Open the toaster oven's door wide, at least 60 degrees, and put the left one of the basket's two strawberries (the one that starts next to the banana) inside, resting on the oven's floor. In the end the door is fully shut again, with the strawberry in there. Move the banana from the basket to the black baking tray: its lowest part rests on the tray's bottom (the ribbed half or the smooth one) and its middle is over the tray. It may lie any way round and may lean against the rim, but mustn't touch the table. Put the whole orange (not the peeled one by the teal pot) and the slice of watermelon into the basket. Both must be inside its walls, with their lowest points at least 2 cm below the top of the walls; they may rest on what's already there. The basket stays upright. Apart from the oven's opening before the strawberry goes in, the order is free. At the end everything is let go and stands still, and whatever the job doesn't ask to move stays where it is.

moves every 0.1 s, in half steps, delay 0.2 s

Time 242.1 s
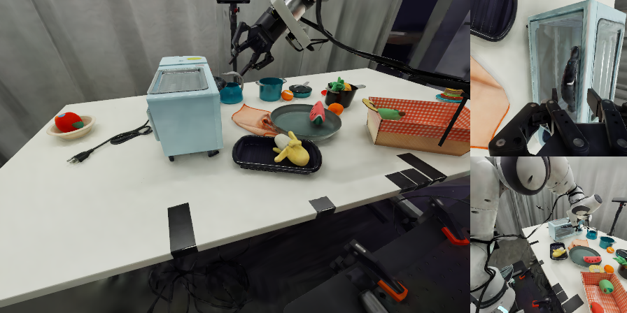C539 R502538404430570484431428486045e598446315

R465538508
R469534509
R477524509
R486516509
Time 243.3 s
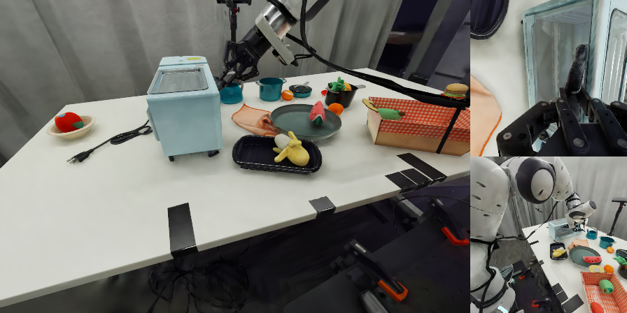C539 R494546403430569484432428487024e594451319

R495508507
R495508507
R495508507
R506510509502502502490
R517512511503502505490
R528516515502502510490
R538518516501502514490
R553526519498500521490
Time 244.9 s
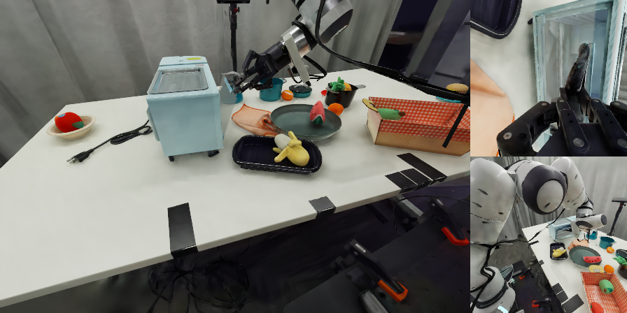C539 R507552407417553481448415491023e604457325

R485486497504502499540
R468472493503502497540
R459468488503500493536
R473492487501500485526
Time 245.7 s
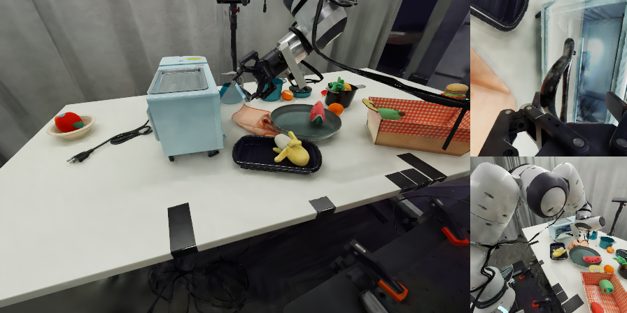C539 R505557407420557482445418487088e603459326

R533562501496496470500
R531564502496496470500
R525566503496496472500
R521562502497498474500
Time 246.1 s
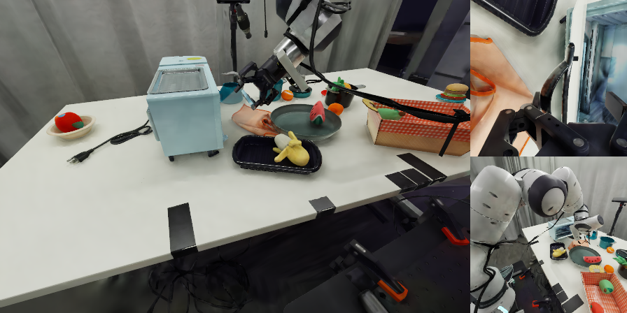C539 R509566407429568480434426485088e599461327

R517560503497498476500
R519546504497500478500
R524536505496500482500
R532512507497502488483
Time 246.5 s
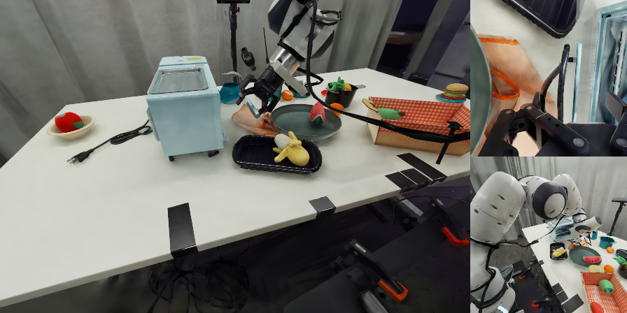C539 R511577407440577478425436483088e595464329

R541492510496502493483
R542456507497502497486
R535424503
R534398497
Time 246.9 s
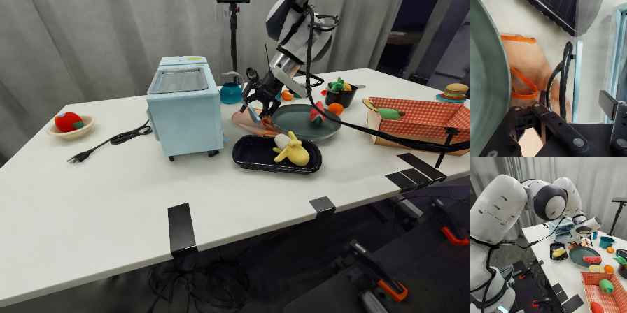C539 R515580409443579479422439482072e594465329

R534382489493500497500
R537380484493500497500
R539386479493500495500
R542392477491500496500
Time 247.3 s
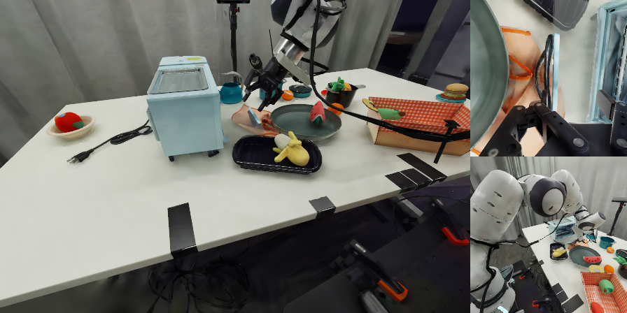C539 R516569412442579480423439482070e596461327

R542396475491500496500
R537426474491500496500
R531454475493500497500
R527478474493500497500
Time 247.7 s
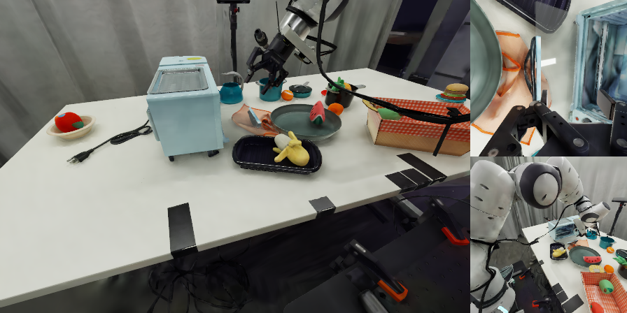C539 R519553413442579480423439482070e597455323

R523492473491500496500
R523496473491500496500
R523494473491500498500
R522492477493500497500
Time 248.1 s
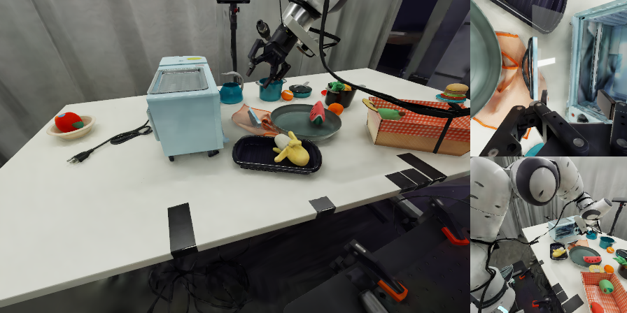C539 R520551412443579480422439482070e598453321

R517492482
R508490488
R500494492
R495498497
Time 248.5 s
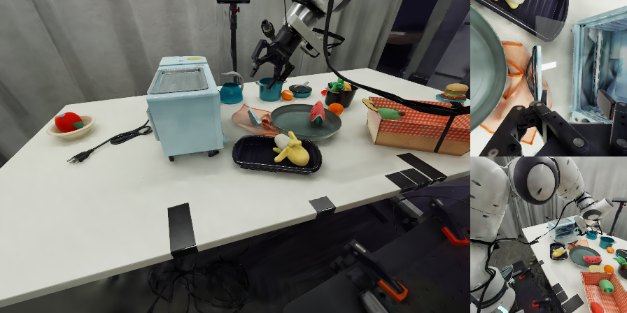C539 R523550410444579477422440484070e599452321

R496500501
R499502504
R499504506
R499504506
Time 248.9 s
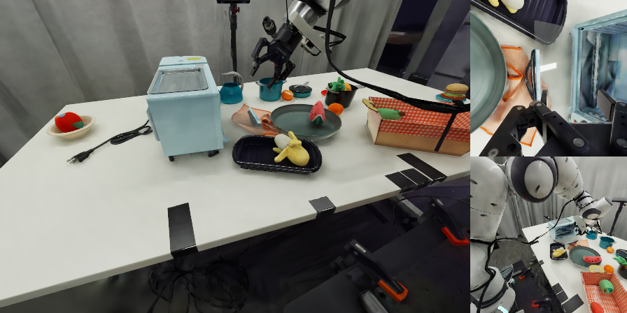C539 R523550409444579477422440484070e599451320

R499504504
R499504504
R499504504
R499504504
R499502504
R520506508503502497500e504498499
R579514514505508487500e516482486
R670522519510516471500e533460464
R768522512513524456500e550434436
R725508501511520465500e540438438
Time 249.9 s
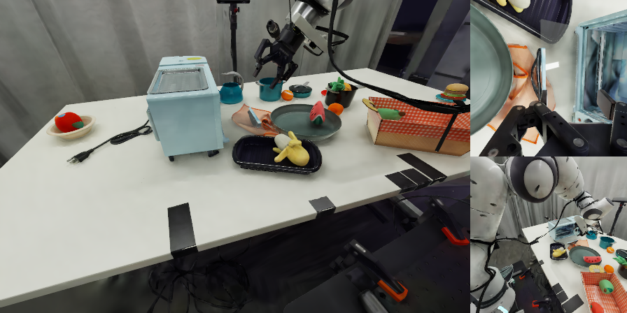C539 R528551411446582479420443484070e601451319

R775494474512526459500e544420411
R817488440514532450500e543410384
R747488439512524459500e528424400
R778480402509530457500e527420380
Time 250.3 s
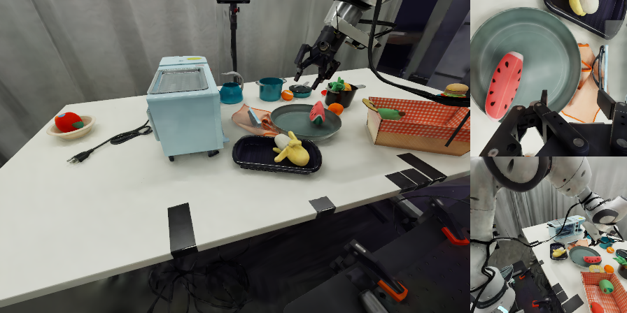C539 R573556414465593490407464493070e609443312

R789476369509532457500e522422362
R716478390507524468500e513440389
R714476364506526470500e509442377
R690476357506524472500e500450377
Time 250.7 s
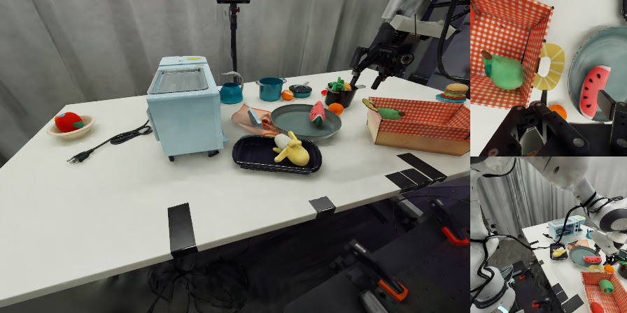C539 R617555401485599496401485507070e614434298

R672480357506522472500e495458382
R624482381506518480500e491468402
R564484425506512489500e489478431
R517486464507506492500
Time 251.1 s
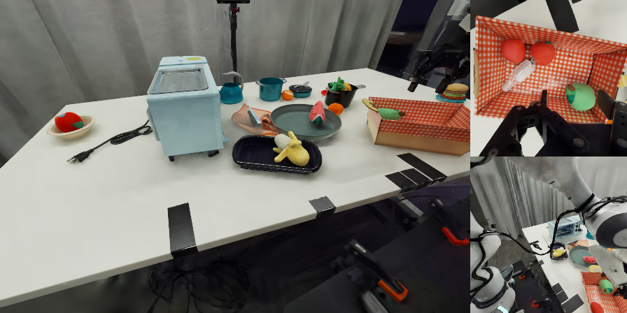C539 R645553382497600497402498517070e616429286

R498488490505502497500
R496490499
R497492503
R497492503
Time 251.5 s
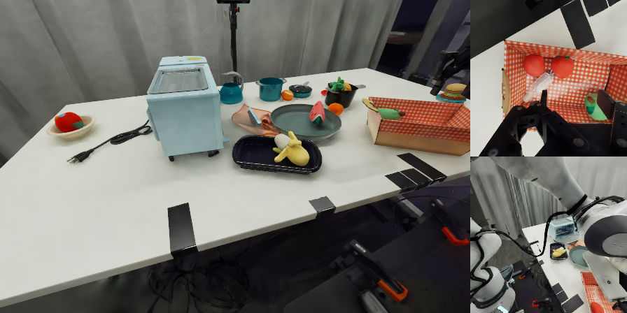C539 R647553377499600498402499519070e615427280

R497492503
R496494501
R498496500
hold
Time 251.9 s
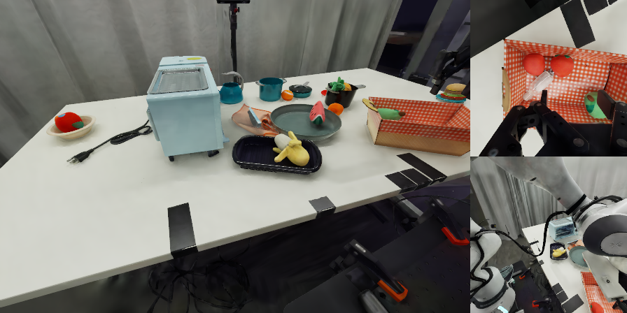C539 R647552377500600499402500519070e615427279

hold
hold
hold
hold
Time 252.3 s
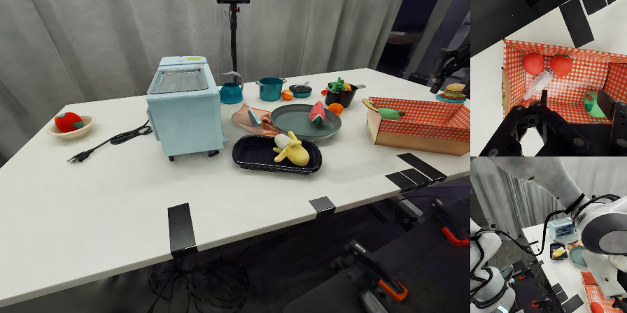C539 R647551377500600500402500520070e614426279

hold
hold
R497518486500498500491
R494534473500496500491
R495556475500496500493
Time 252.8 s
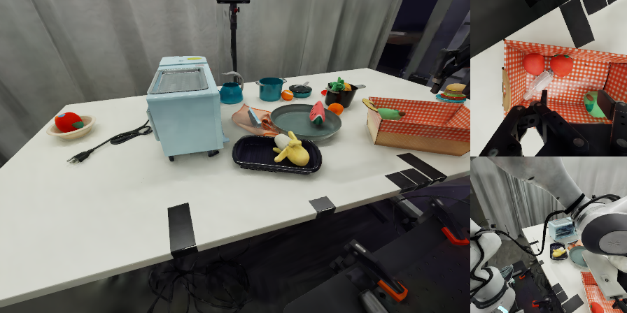C539 R647552377500600500402500520068e614426279

R498572482
R501582494
R502590502
R505594505
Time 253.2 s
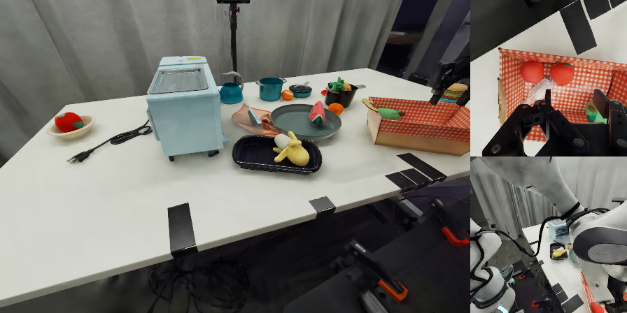C539 R646558374500600501402500520061e615427280

R506596507
R506590507
R506584507
R506572507
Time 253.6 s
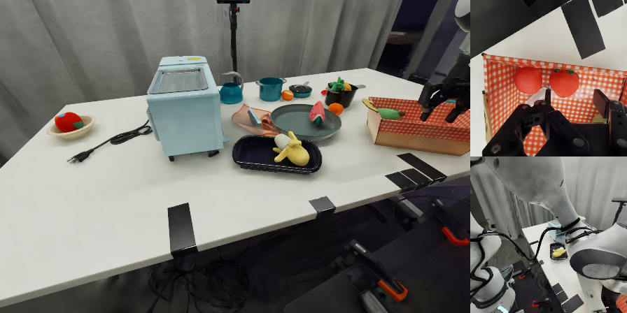C539 R646571373500600501402500520061e618429287

R505564505
R505548505
R505534503
R505520505
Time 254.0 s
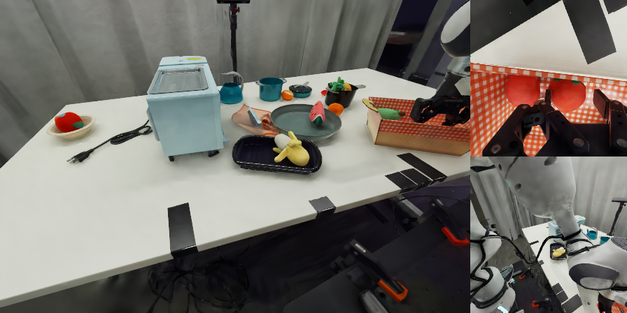C539 R646581373500600501402500520061e620433294

R505512505
R507508505500494498460
R507506505500494498460
R507506505498496500460
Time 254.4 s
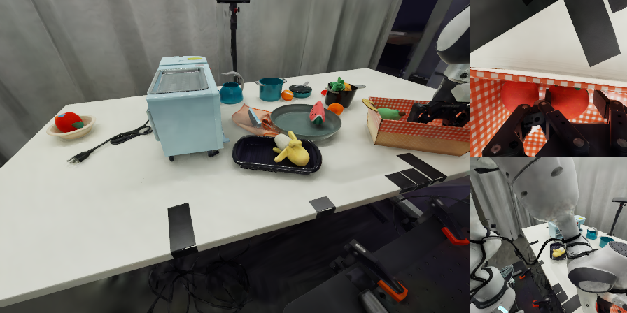C539 R646583373500600500402500520059e621434297

R505506505498496500460
R505506505498496500462
R505506503498498500465
R505506503498498500465
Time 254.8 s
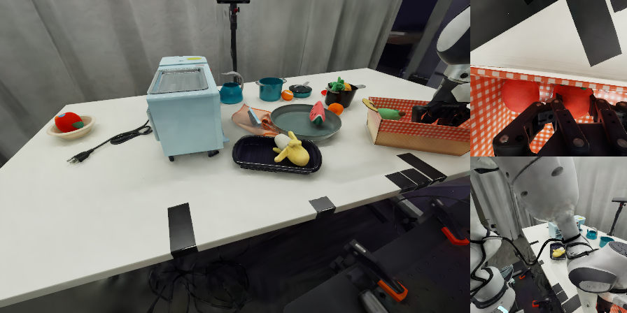C539 R646583373500600501402500519035e621434297

R502504502498500500465
hold
hold
hold
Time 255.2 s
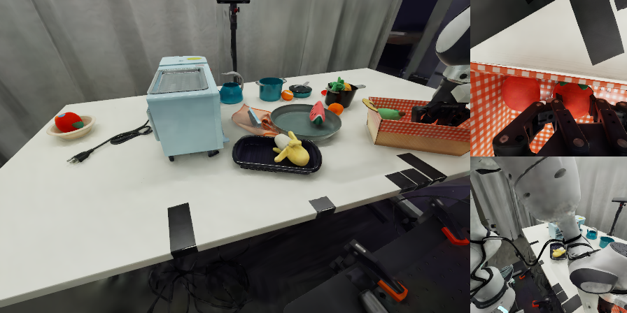C539 R646584374500600500402500518035e621434297

hold
R499472496
R499442496
R499414496
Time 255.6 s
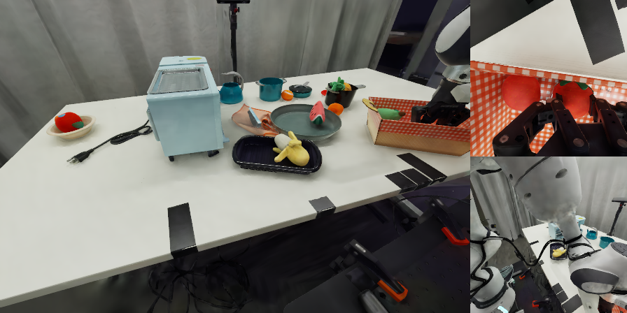C539 R646584374500600500402500518035e621434297

R499390496
R499378494
R496374491
R495376487
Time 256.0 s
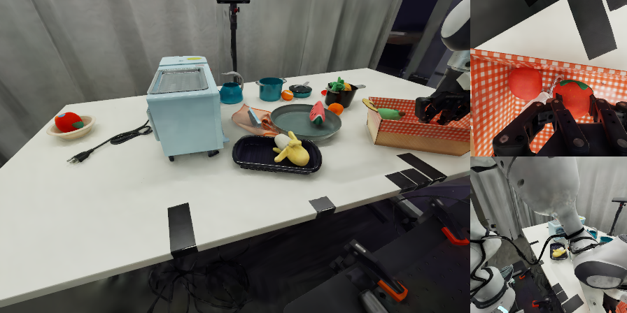C539 R647574375500600499402500518035e619431292

R495380487
R493382487
R493384487
R493414487
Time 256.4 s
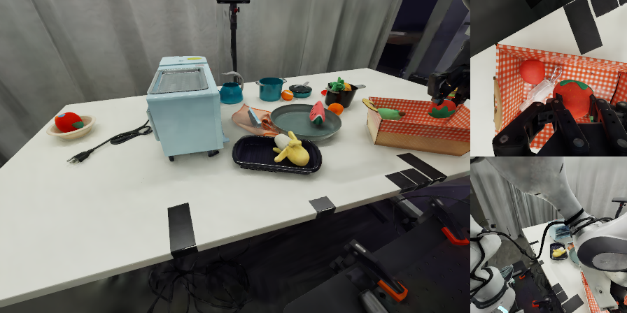C539 R647558375500600499402500518035e616427282

R494444489
R494472489
R494488489
R494492491
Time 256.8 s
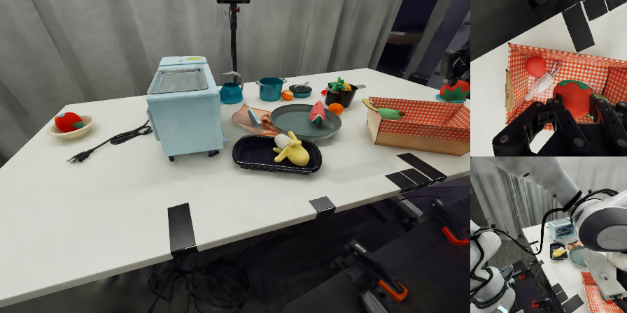C539 R647549375501600499402501518035e613426276

R494492491
R494492491
R494492491
R494492493
R495494495
R495496497
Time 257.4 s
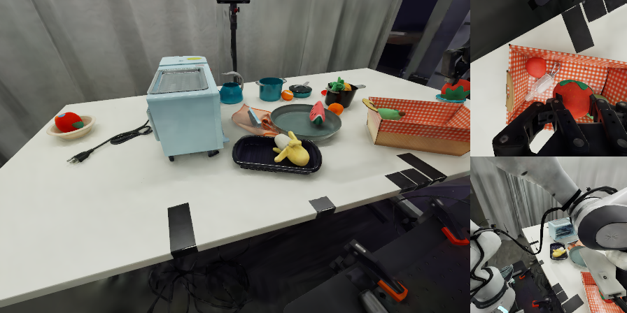C539 R647548374501600499402501518035e613425275

R496500499
R496502501
R497502503
R499502504
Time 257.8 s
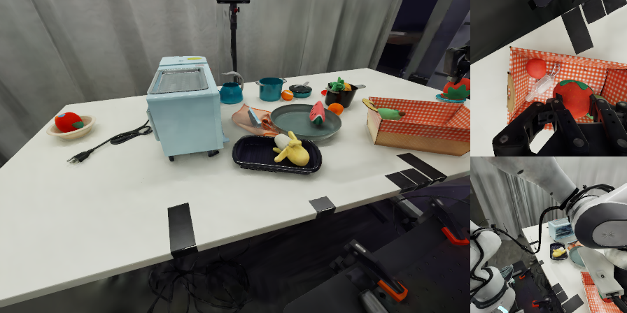C539 R647547373500600500402501518035e613425273

R501502504
R501502504
R501502504
R501502504
R501502504
R497502507502498500490e501500504
R485502517503492503490e502502510
R466502532505484505490e501502516
R443502551506474509490e501504524
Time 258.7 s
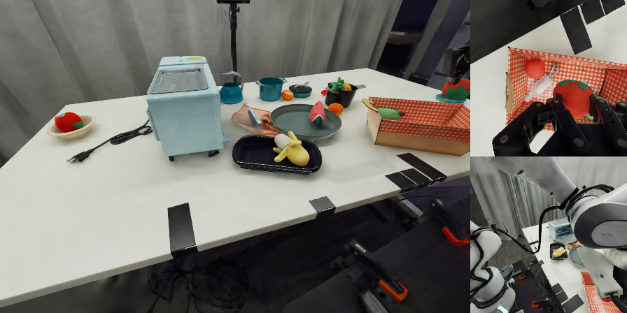C539 R646547373500600500402500517035e612425273

R419502571509464512490e502508536
R395502590512454516490e502510547
R370504601516448517490e500514557
R351506608518440519490e497516564
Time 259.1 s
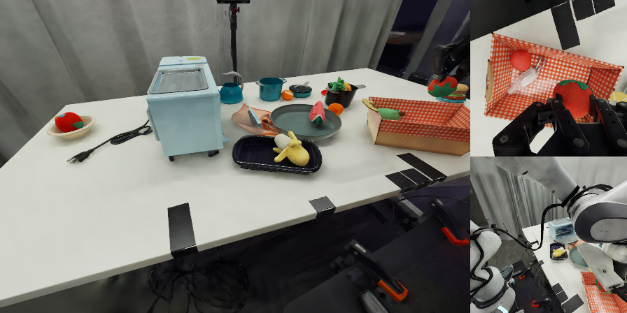C539 R637547378494600502400494504035e612426275

R331506610521436520490e494518569
R315506609523430524490e489522574
R300504606526428525490e484524577
R288502599530426524490e478528578
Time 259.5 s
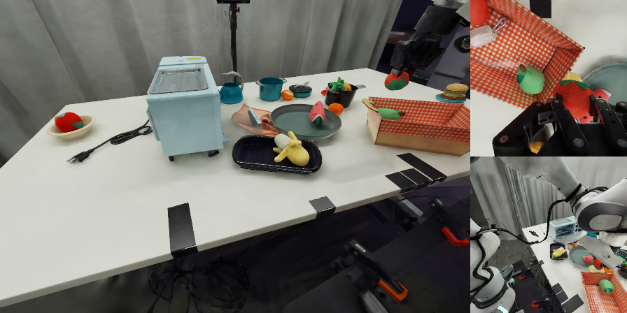C539 R614546391482598507405484473035e611427281

R280502590532426526490e474530577
R273502577534428525490e467532577
R268500564535430527490e463534573
R270500551534432525490e460536570
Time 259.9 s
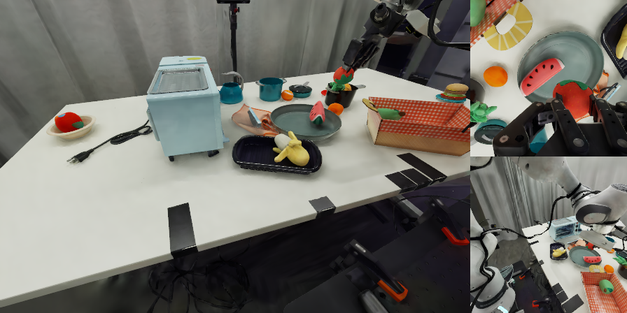C539 R576545403461592510429477433035e607430291

R273498540536436525490e457538566
R283498530536442525490e454538561
R296500519534448525490e453538555
R312500512532454524490e453536549
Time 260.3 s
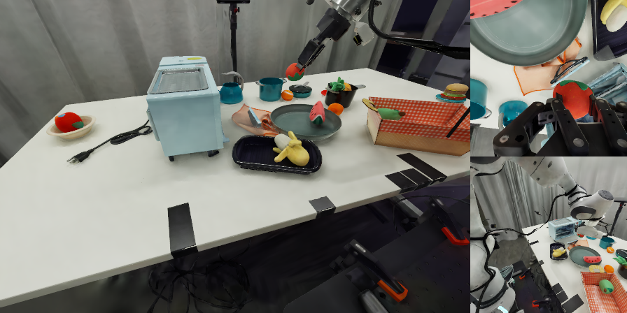C539 R546543407446584509456481412034e602434297

R331502505531460520490e456536544
R353502503528466516490e459532537
R380504501523474513490e464528532
R406504502519480510490e471524525
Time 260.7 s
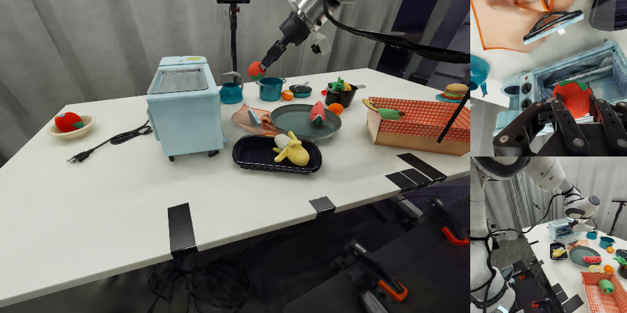C539 R517541405433574506481491402034e596438303

R438508507514488507490e478520519
R466510511509494502490e483514516
R484512514506498501490
R490512512
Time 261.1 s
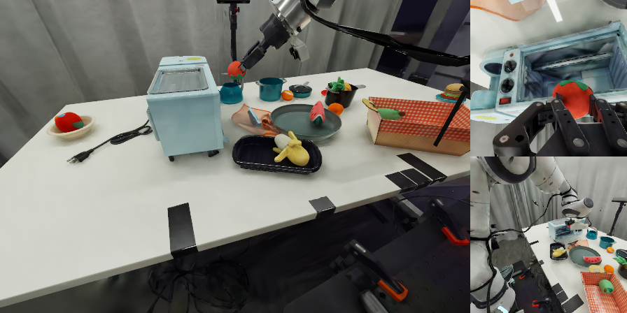C539 R504540403428569504492498400034e593440305

R492512512
R494512509
R494512509
R493512508
